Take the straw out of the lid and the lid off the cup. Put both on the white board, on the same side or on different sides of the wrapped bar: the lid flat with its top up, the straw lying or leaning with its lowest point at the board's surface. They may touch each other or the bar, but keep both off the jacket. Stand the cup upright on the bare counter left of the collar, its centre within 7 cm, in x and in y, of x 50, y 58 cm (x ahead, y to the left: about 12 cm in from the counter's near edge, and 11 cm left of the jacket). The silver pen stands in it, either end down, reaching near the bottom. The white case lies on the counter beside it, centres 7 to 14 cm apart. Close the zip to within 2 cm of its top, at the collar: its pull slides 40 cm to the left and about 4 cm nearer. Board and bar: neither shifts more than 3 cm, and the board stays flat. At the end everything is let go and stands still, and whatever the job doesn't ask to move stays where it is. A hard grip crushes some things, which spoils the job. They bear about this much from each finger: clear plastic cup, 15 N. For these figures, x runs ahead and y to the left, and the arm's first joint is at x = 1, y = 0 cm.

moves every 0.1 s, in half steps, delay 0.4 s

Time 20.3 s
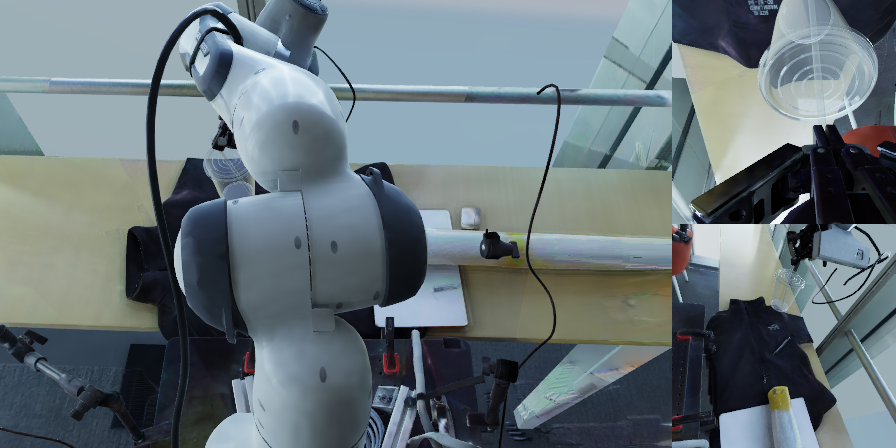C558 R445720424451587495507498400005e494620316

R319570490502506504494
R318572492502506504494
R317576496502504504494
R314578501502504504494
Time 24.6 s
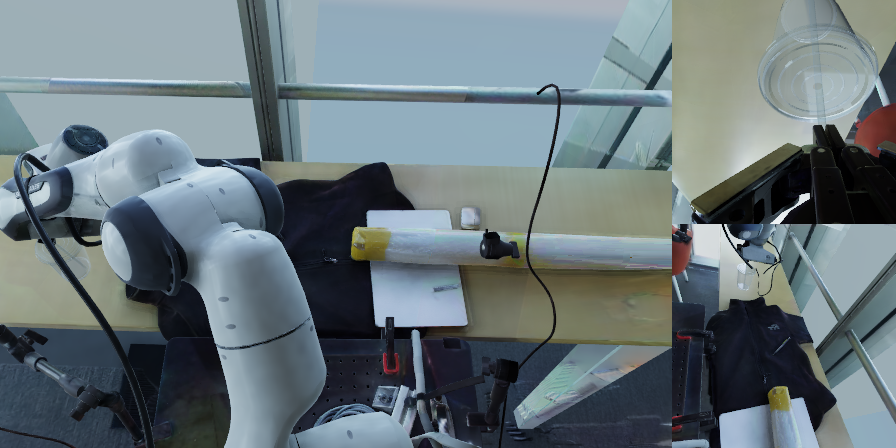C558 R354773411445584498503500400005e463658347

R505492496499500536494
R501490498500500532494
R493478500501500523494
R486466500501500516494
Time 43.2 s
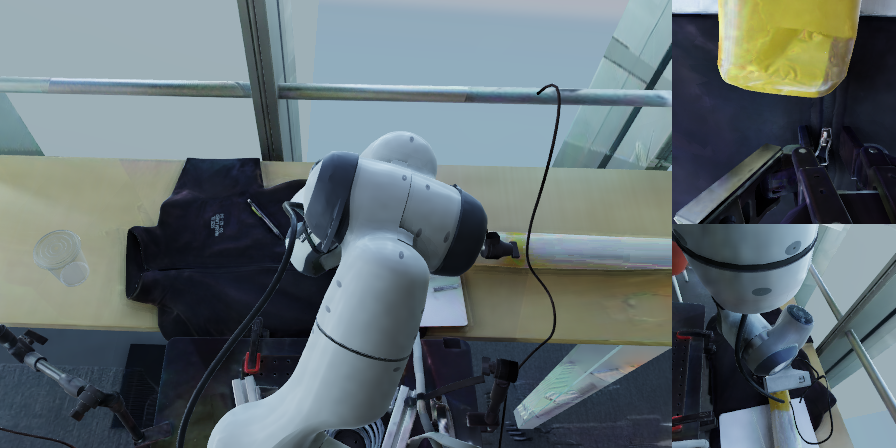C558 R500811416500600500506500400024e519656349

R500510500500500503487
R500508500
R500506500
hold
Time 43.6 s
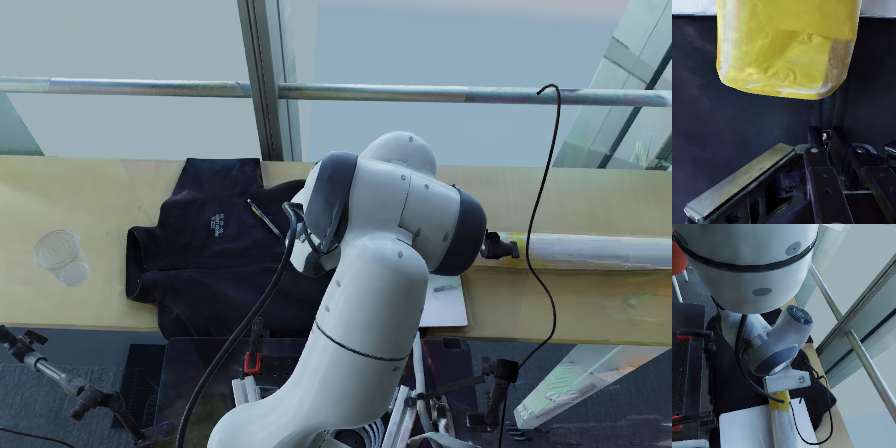C558 R501812415501600500506500400013e519656349

hold
hold
hold
hold
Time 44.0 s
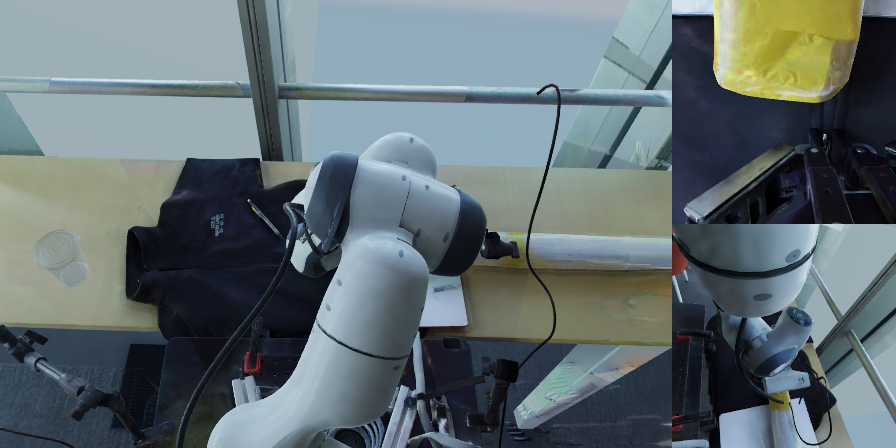C558 R501813415500600500506500400013e520657349

hold
hold
hold
hold
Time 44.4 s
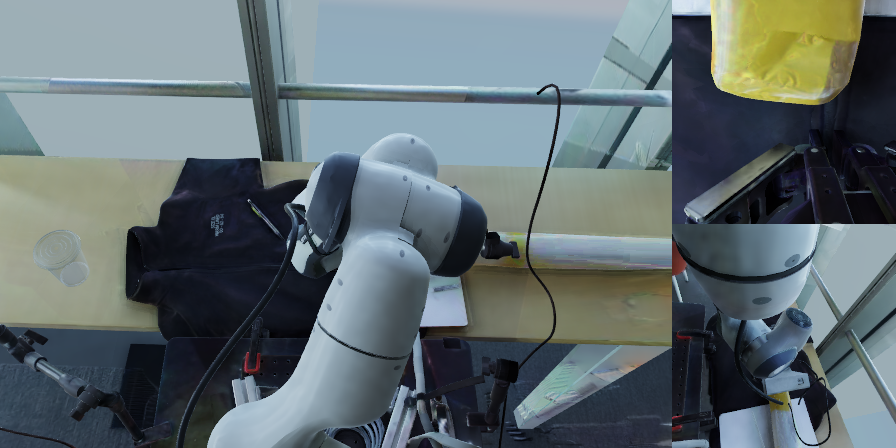C558 R501813415500600500505500400013e520657349

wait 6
R493496500
R487496498
R480494498
R472494498
R470492498
R468492497
R474492499
R480494498
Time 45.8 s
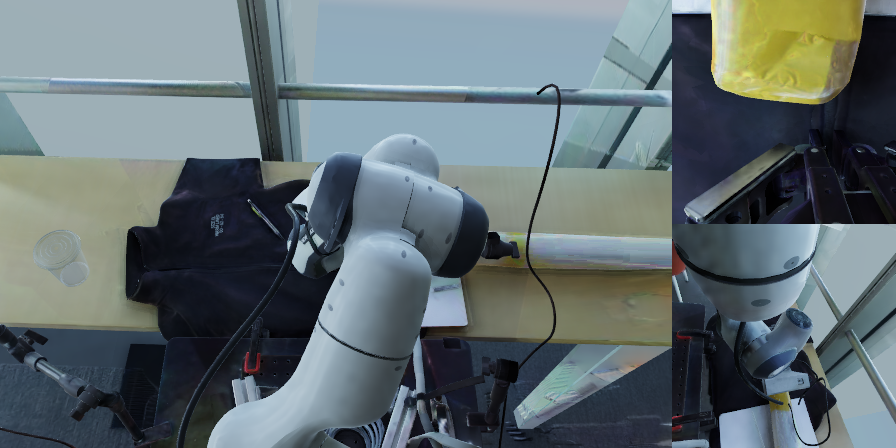C558 R500813415499600500506500400013e520657349

R482494497
R484494498
R484494498
R484494498
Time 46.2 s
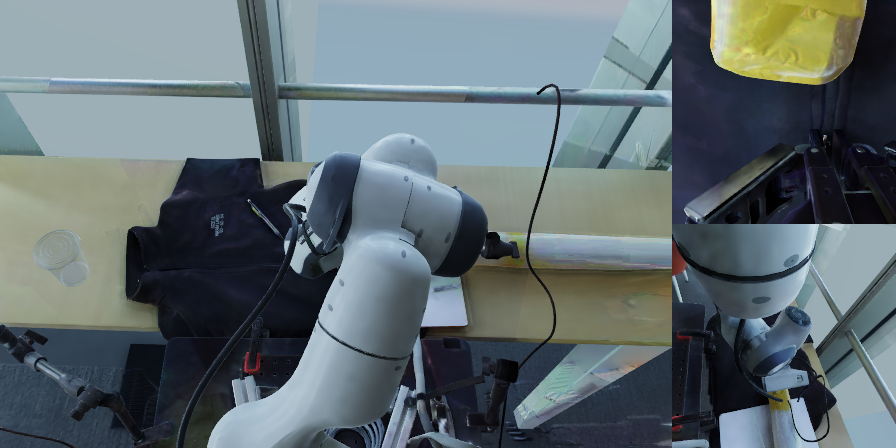C558 R498813415498600500507500400013e520657349

R487494498
R494494498
R503496500
R510498500
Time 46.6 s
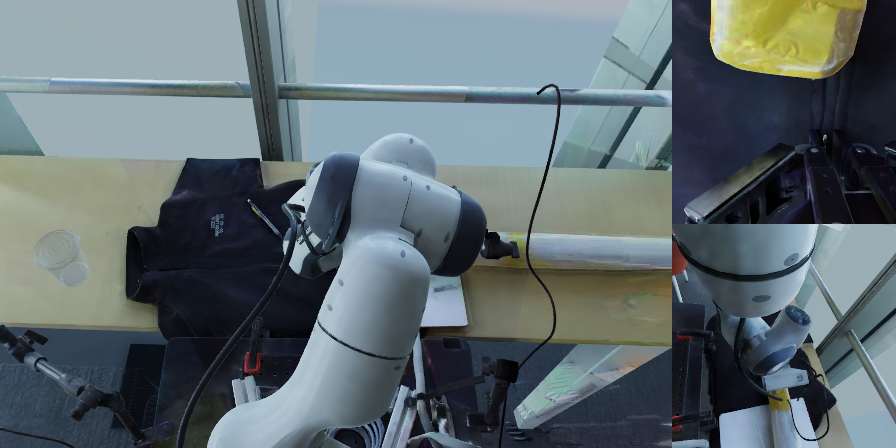C558 R497813415498600500507500400013e519657349

R510500500
R510502500
R507502500
hold
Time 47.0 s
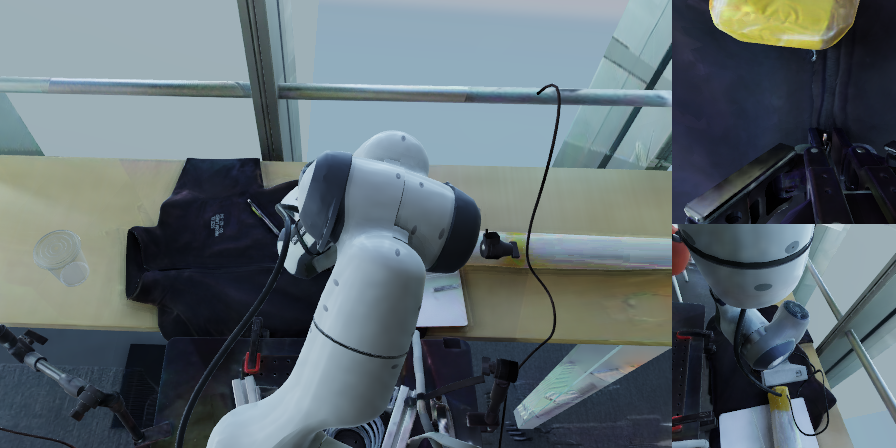C558 R495812415499600500507500400013e518656349

hold
hold
hold
hold
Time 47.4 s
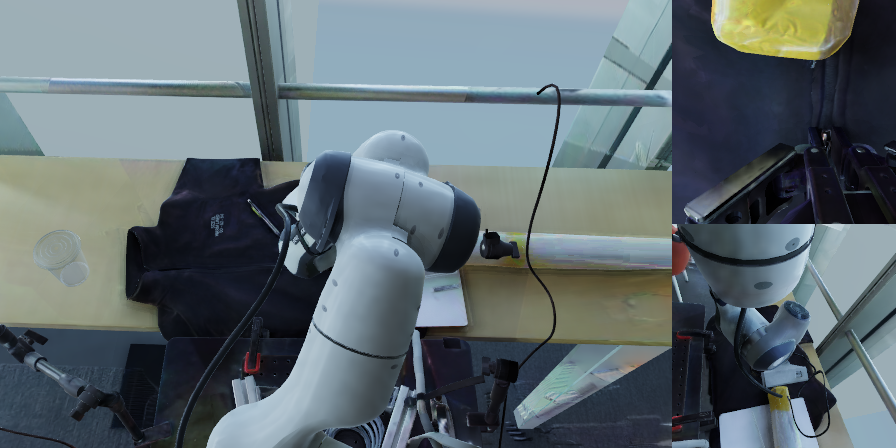C558 R496812415499600500506500400013e518656349

R491502499
R484502498
R461502497
R440502495
R410500493
R388500492
R372498491
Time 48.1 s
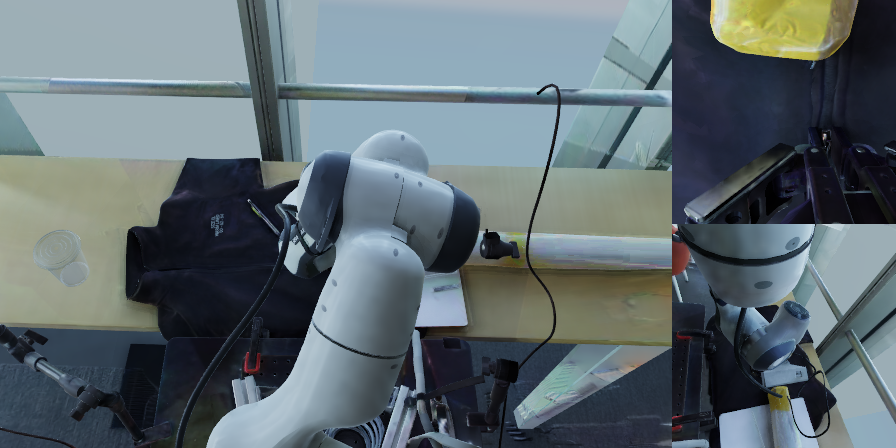C558 R495812415500600500506500400013e517656349

R362498491
R359498489
R359500489
R360502490
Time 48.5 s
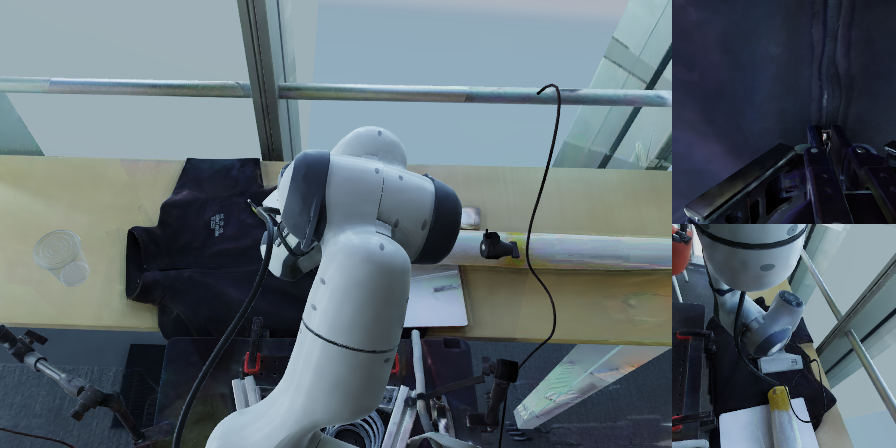C558 R483812414499600500505500400013e511656351

R360504490
R360506490
R359508489
R358508490
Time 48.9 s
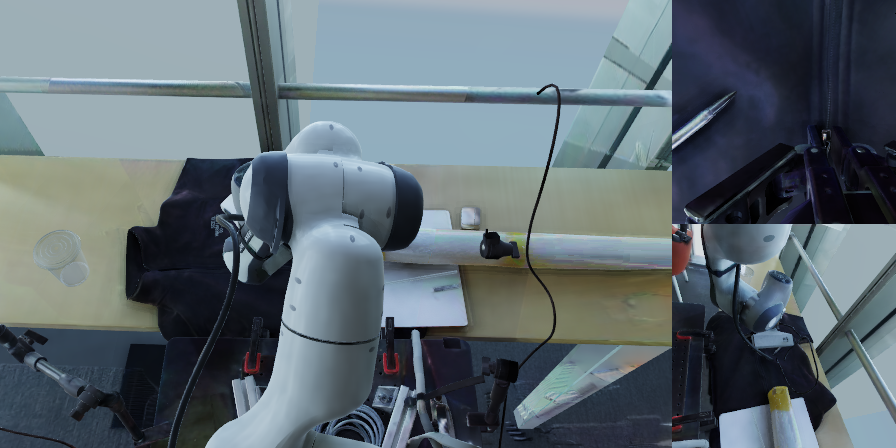C558 R462811413499600501505501400013e500656353

R353510490
R350510490494498498490
R349510489494498498490
R358512490493498500490
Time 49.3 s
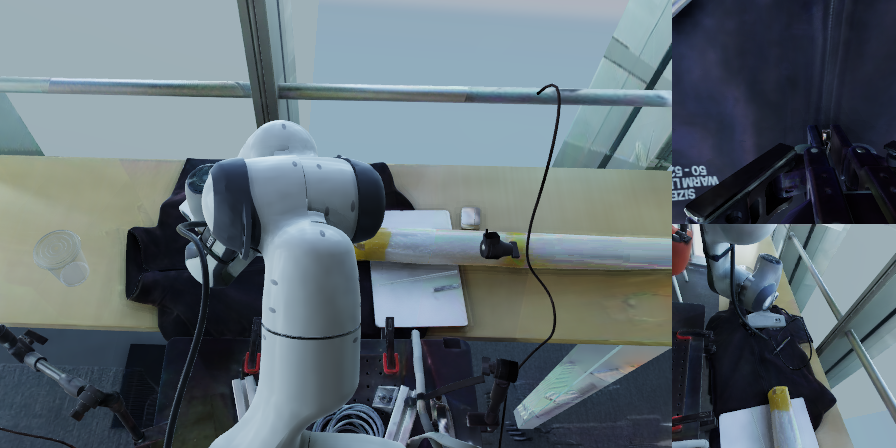C558 R442810411499600502506503400013e489657353

R366512492493500500490
R387514494494500501490
R404514494494500501490
R427514495494500501490
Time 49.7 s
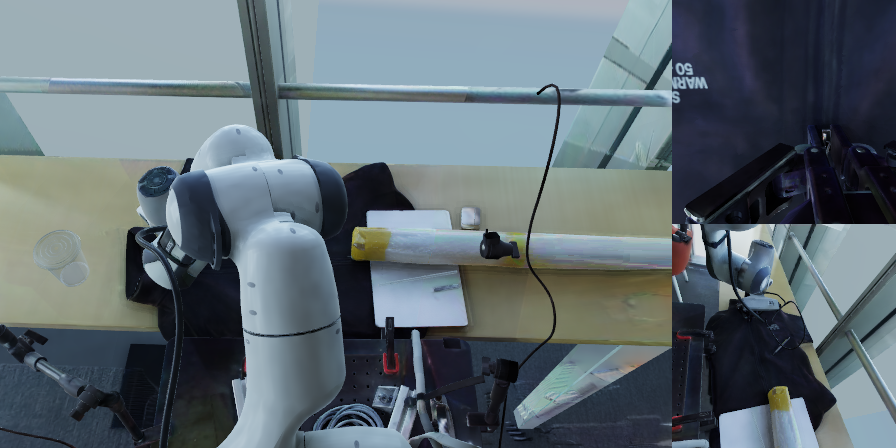C558 R422810410500600503506503400013e478660353

R446514496493500500490
R465514497492500501490
R477514498492500501490
R483512500492500501490
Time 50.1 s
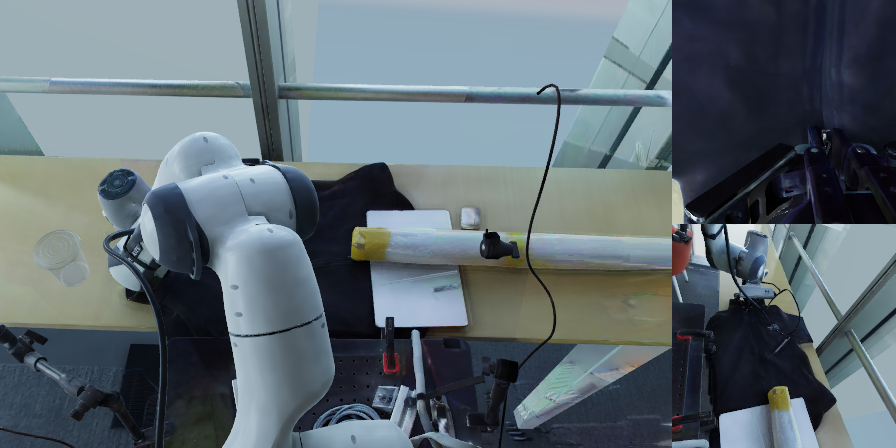C558 R407809409500600503506503400013e470663353

R486510500493500503490
R486510500494500501490
R486508500494500501490
R486508500494500501490
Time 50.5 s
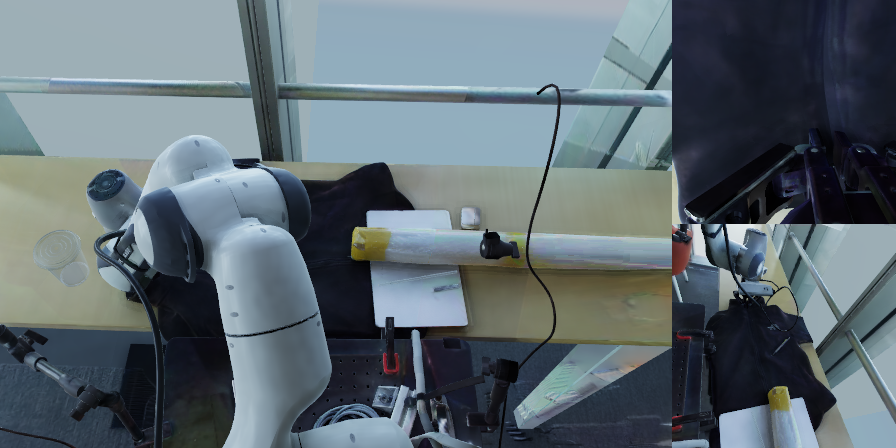C558 R403810409501600503506503400013e468665353

R490506500
R496506499
hold
hold
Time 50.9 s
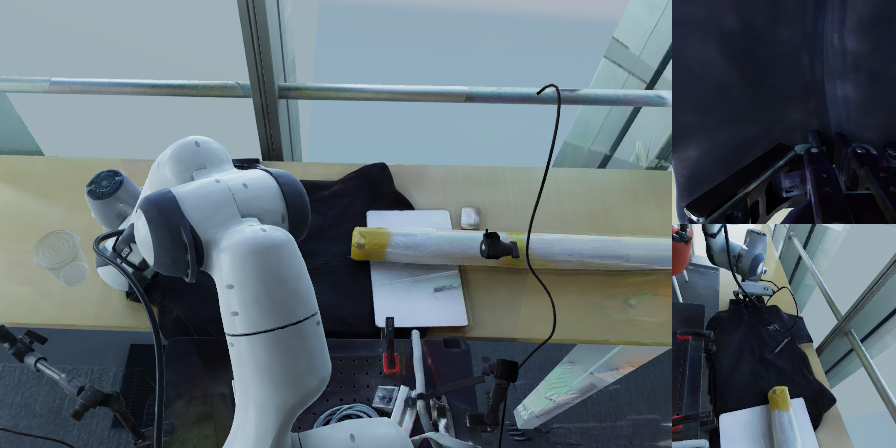C558 R402810409501600502506502400013e468666353

R502498501
R502496501
R502496501
R502496501
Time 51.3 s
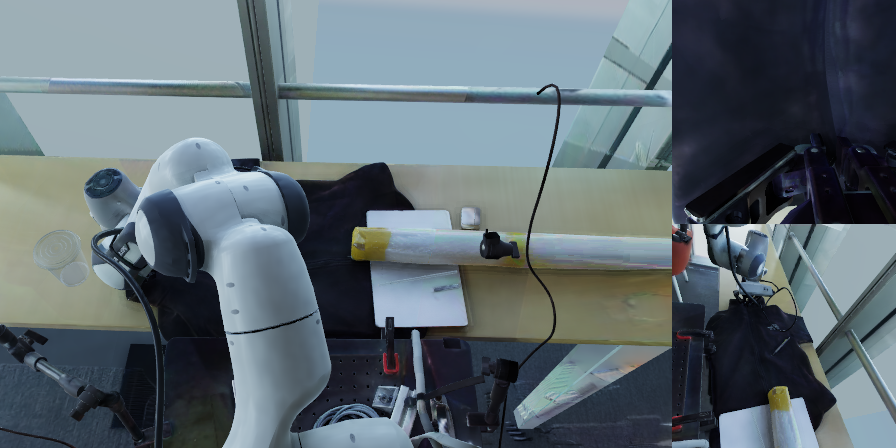C558 R401812409500600500505500400012e467667353

R502496501
R502496501
R503496500
R503496500
R503496500500498500514
R503496500500498500510
R503496500500500500510
R503498500
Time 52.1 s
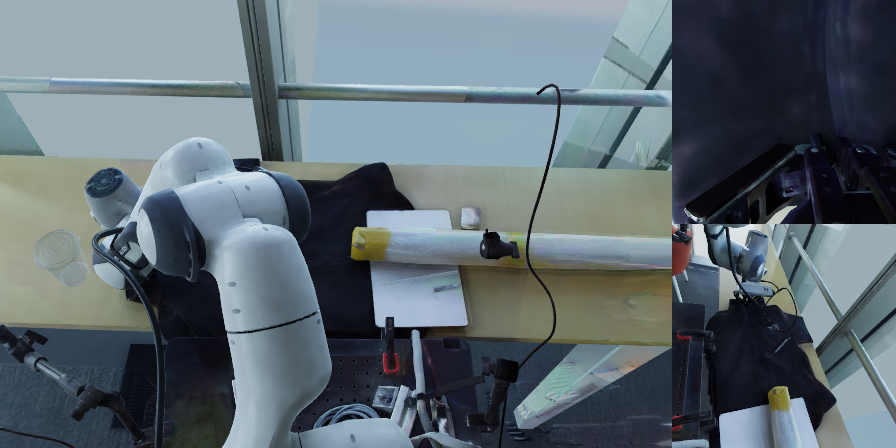C558 R401812409500600500506500400012e468668354

hold
hold
hold
hold
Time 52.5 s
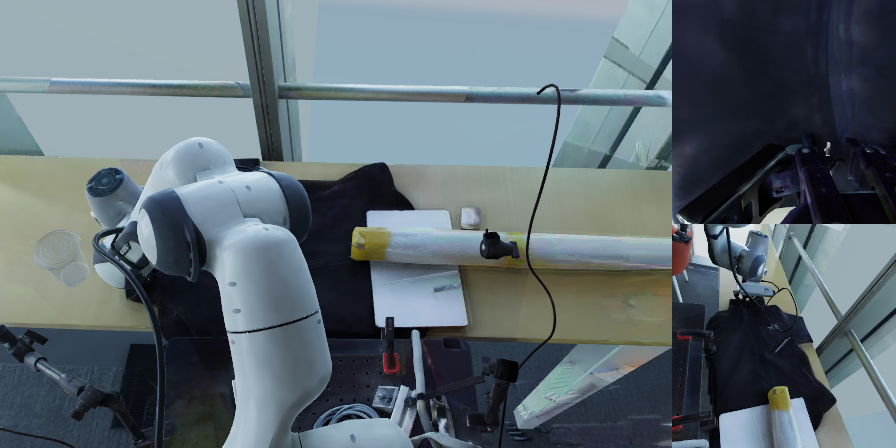C558 R401812409500600500507500400022e468668354

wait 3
R500484497
R498472499
R491436496500508500509
R485406490500514500509
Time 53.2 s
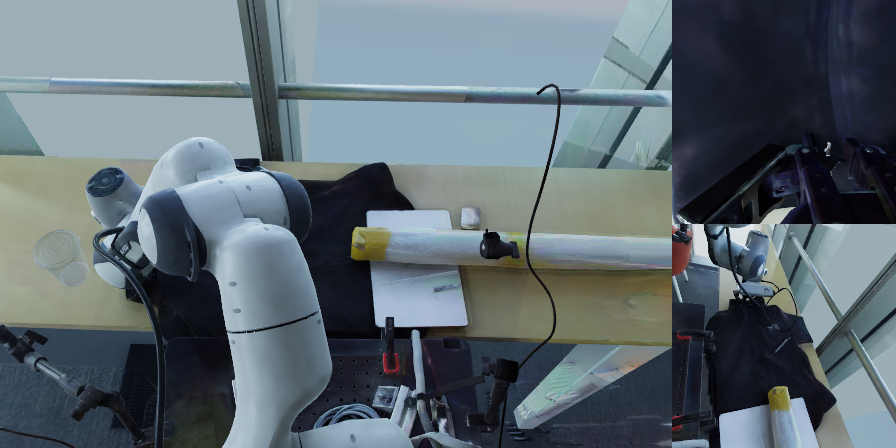C558 R401812409500600500506500400022e468667354

R458380480500536497531
R435364471500554497524
R405378468499570494540
R385400466499578494534
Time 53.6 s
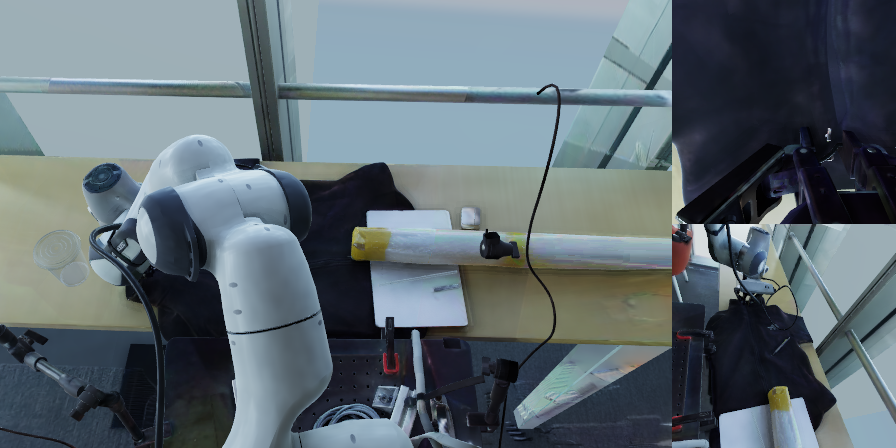C558 R399807409499600500504500400028e468665353

R377436473499574494535
R380466487501570496526
R399492505502556494516
R415508516503546495507
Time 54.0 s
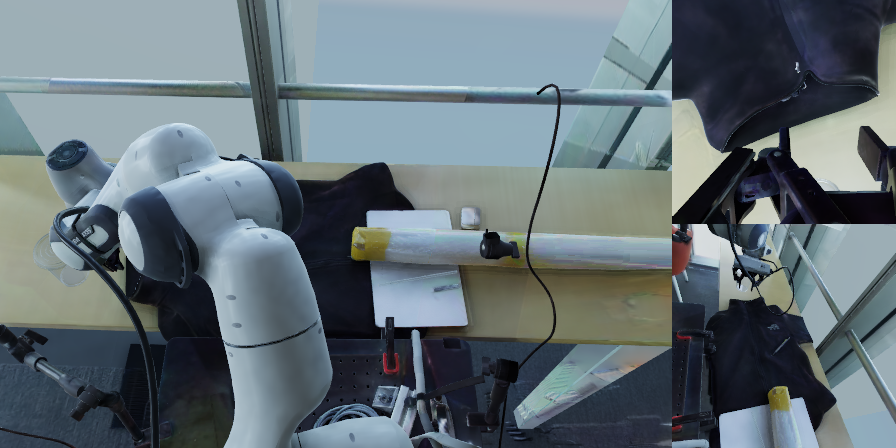C558 R388788406498600499476499403058e465656347

R435520523502532497500
R453526525502522497500
R471526524500512497500
R484522523500506497500
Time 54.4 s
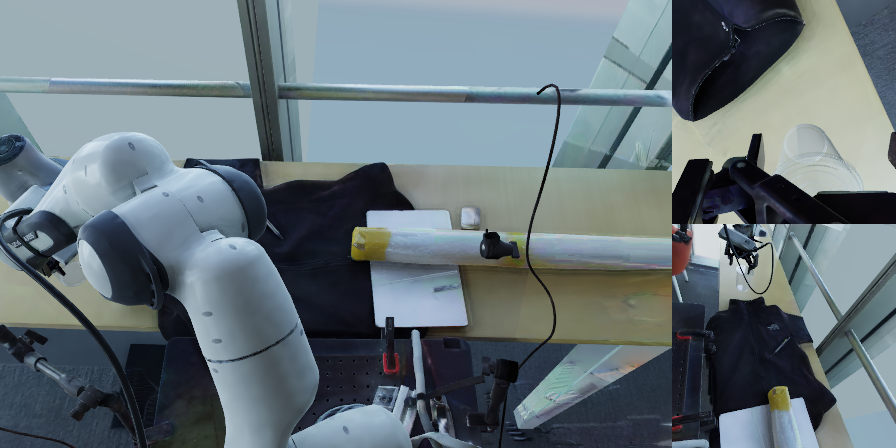C558 R371779400499600499445499417089e456654341

R491518520
R493516517
R494514513
R494514513
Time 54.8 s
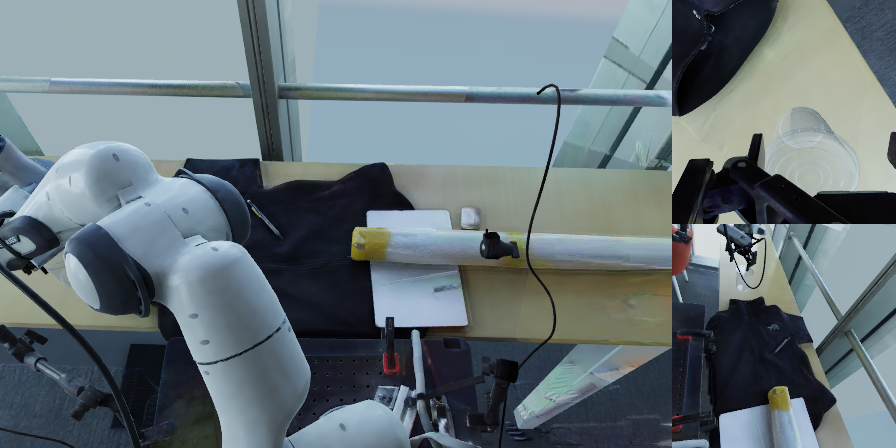C558 R364780401499600499436499423089e451658341

R495514511
R494510508
R497506505
hold
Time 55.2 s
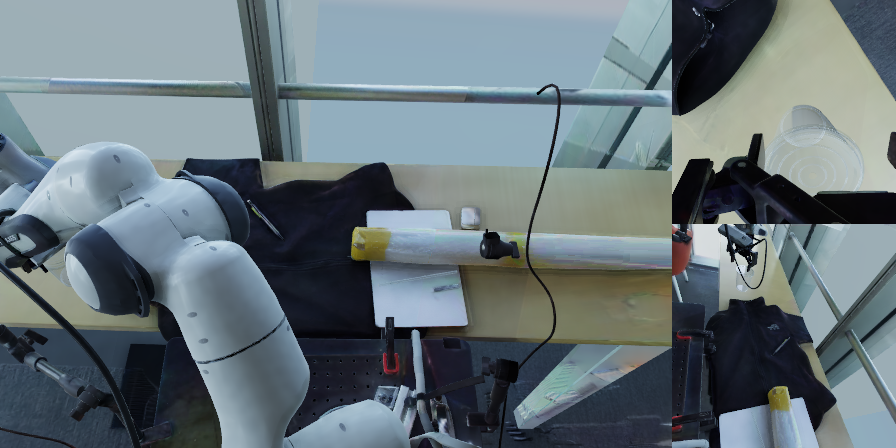C558 R364781402499600499435499424089e451660341

hold
R503496500
R503496500
R504498498
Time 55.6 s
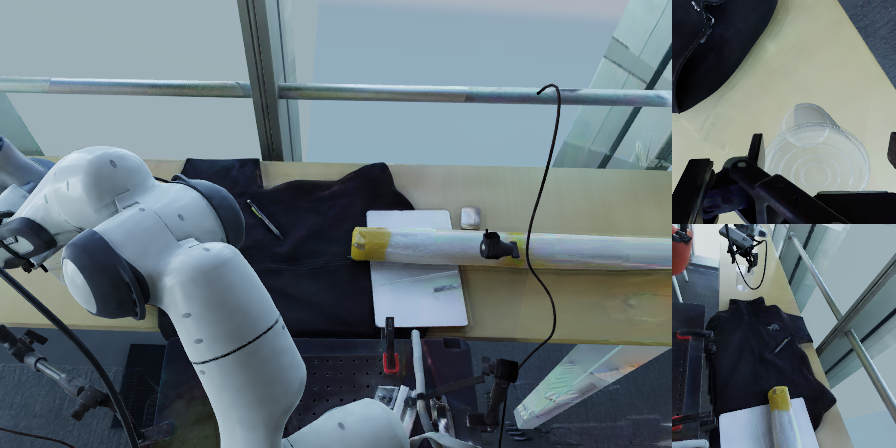C558 R363783403500600499435500424089e449662341

R504498498
R504498498
R504498498
R504498498
R504498498
R504510498
R504522498
R503540495
R501556496
R496558499
R487552505
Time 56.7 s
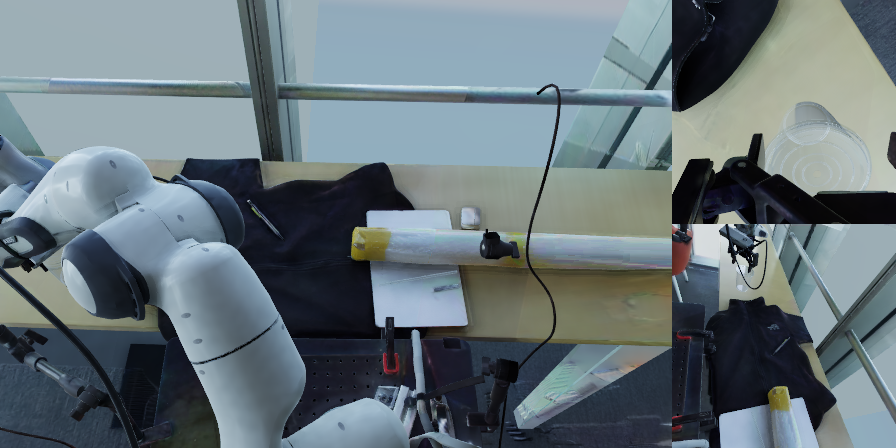C558 R363783404500600500435500424089e449663341

R477536516505500503500
R468522524507498505500
R463514528507498505500
R462510530505498503500
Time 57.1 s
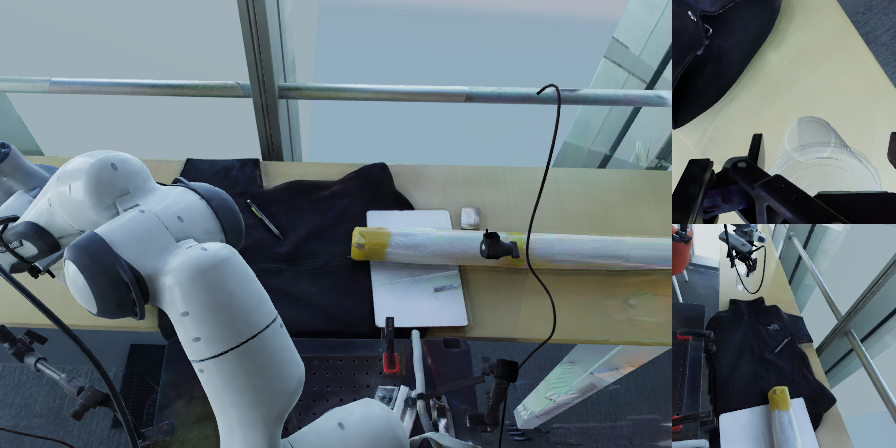C558 R365788402502600498435499424089e449665342

R465510529
R466512527
R471512524
R474512523
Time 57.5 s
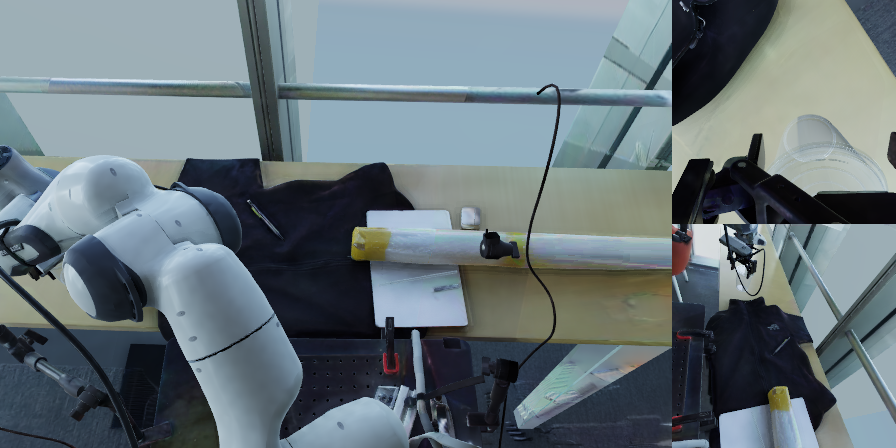C558 R363791403501600498435499424089e447668343

R480512518
R485512514
R488512511
R491510509
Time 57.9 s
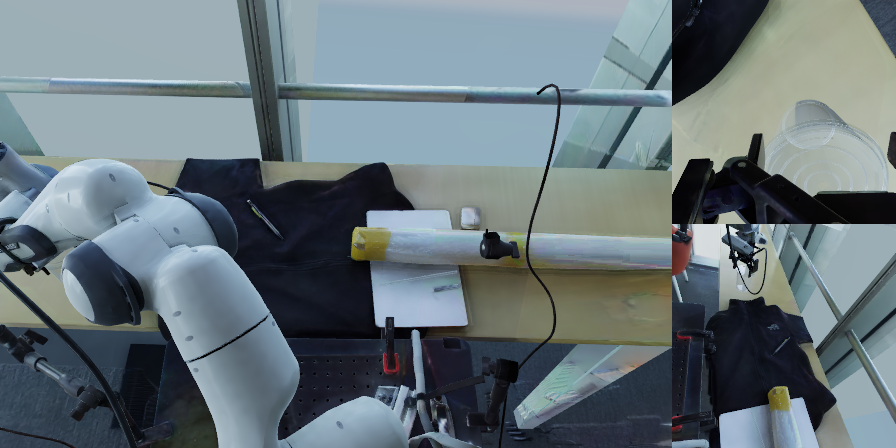C558 R360791406501600499435500424089e446671343

R493510507
R494510505
R495508504
R498504503
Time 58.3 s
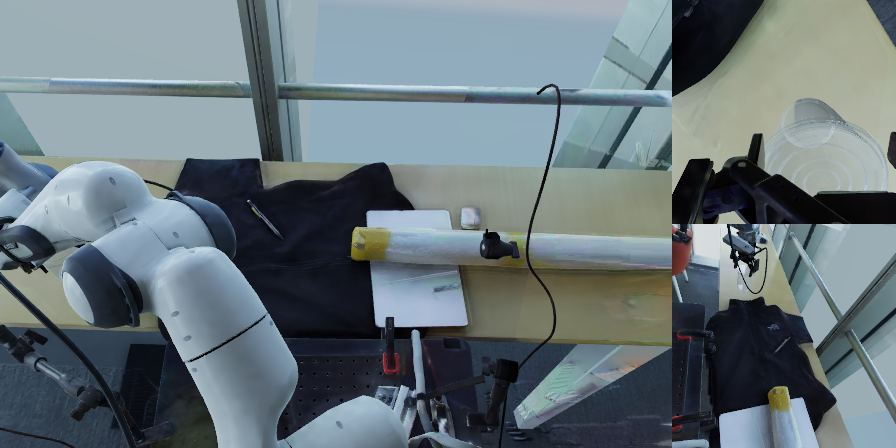C558 R359791407500600499435500424089e445674343

hold
hold
R502496501
hold
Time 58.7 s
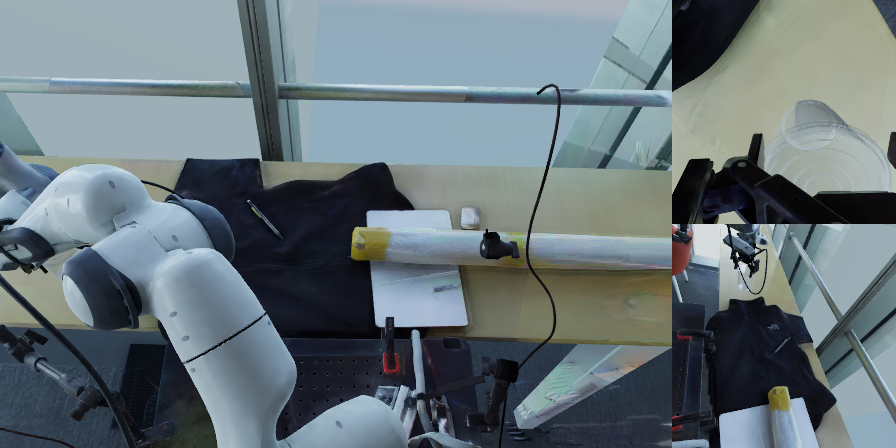C558 R358792408500600500435500424089e444675343

hold
hold
hold
hold
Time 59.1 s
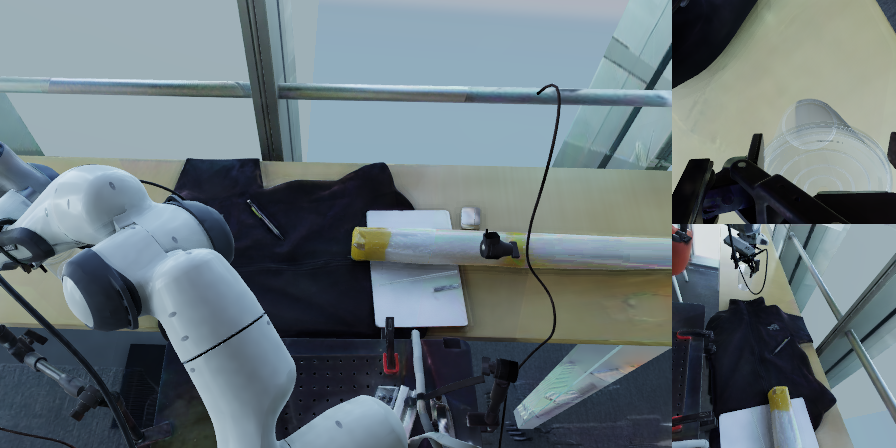C558 R358792408500600500435500424089e444676343

hold
hold
R501498498500500500460
R501498498500500500460
R501498498500500500460
R502500497500500500460
R502500497500500500460
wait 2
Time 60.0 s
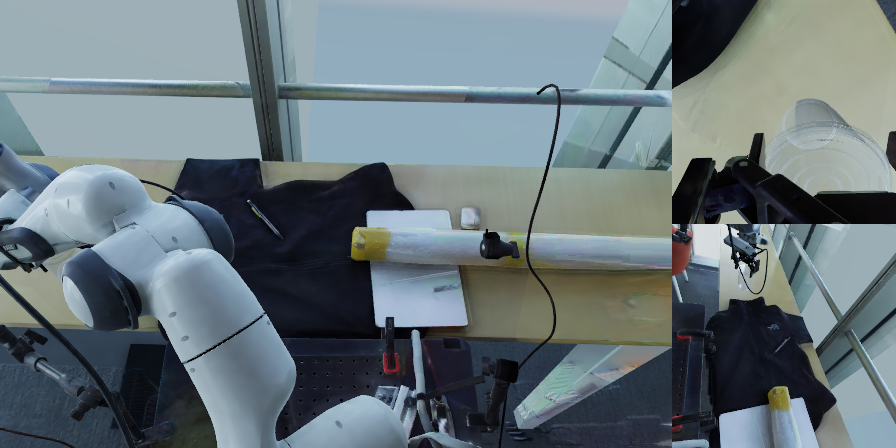C558 R357792408500600500435500424087e444676343

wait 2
R501506498
R501512498
R501512498
R501510498
R501510498
R501510498
R501510498
R501510498
R501510498
R501510498
R500510500
R500510500
R500510500
R500510500
R500510500
R496510495
R491512489
R487512484
R482512477
R478512475498502503490
R478512472494502505490
R481512475491502509490
R481512475488502511490
R481510475485502514490
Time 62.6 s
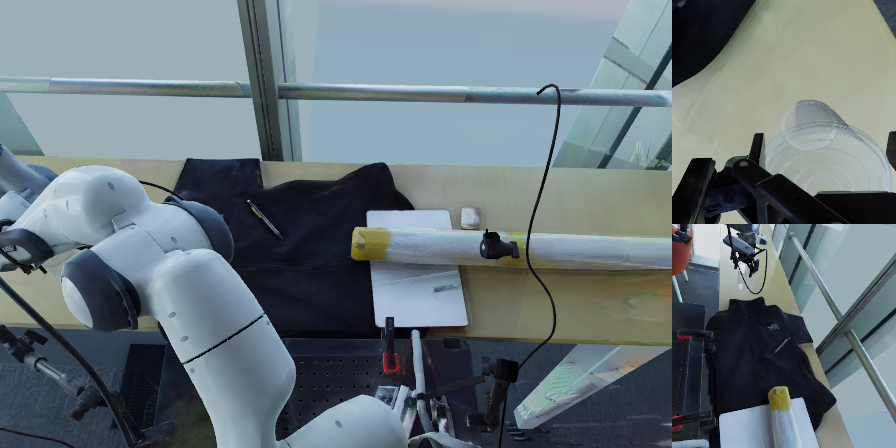C558 R357792407500600500436500423087e444676343

R481510475482502515490
R484510477481502516490
R483508479480500518490
R487504484481500516490
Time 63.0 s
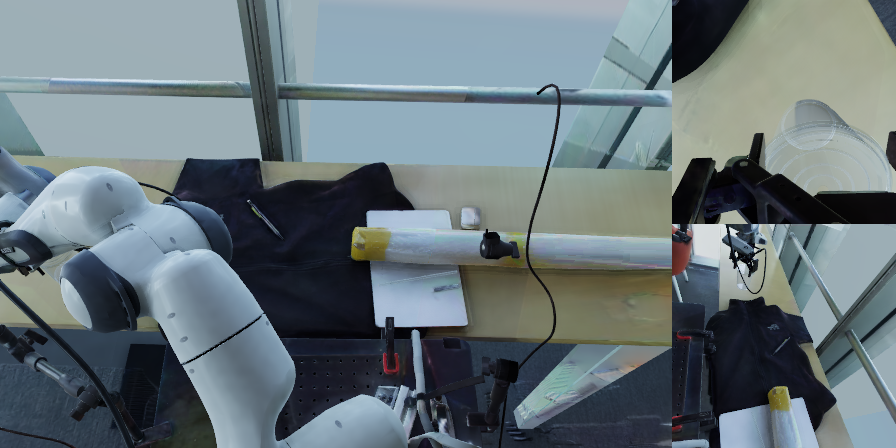C558 R356792407500600499436499423087e444676342

R491498489482500515490
R491492491484500513490
R492484494486500512490
R491460496493500507490
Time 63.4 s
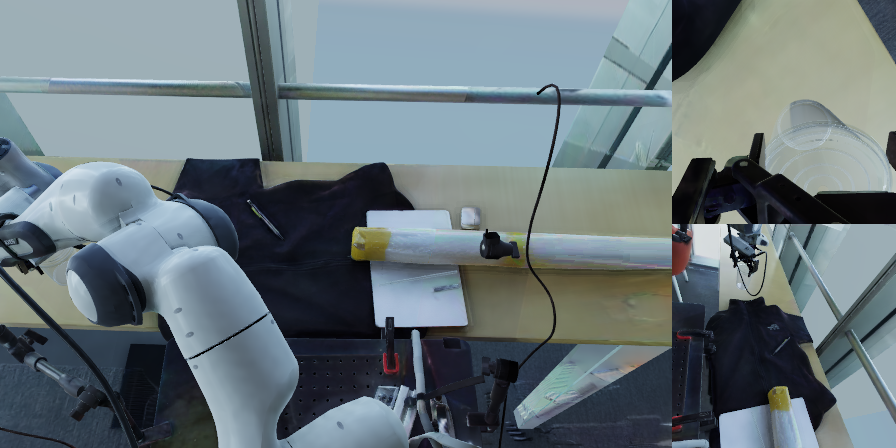C558 R356792406495600494436493424087e445676344

R491436499498500503490
R491438499
R494442498
R498456496
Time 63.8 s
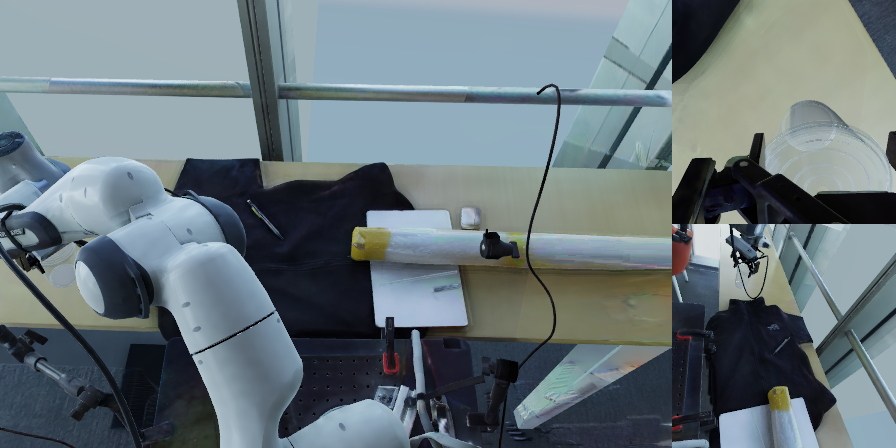C558 R357792406492599490436487424087e448675345

R498466496
R498470496
R500472497
R498472499
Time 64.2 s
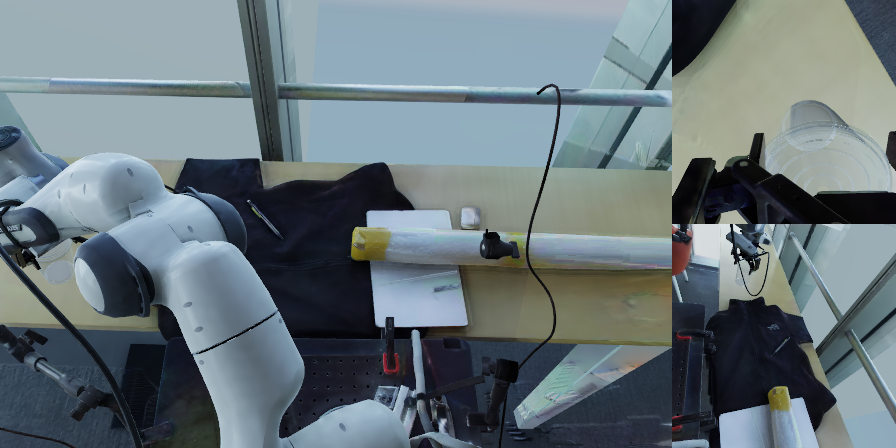C558 R356788406491599491436487424087e448673345

R498478499
R500488500
hold
R500506500
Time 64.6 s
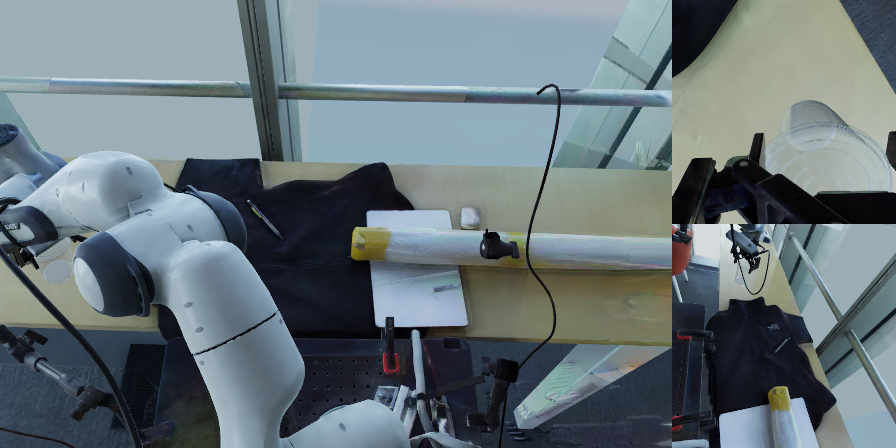C558 R356786406491599490436487424087e448672345

R498506499
R498506499
R497504500
R496504502
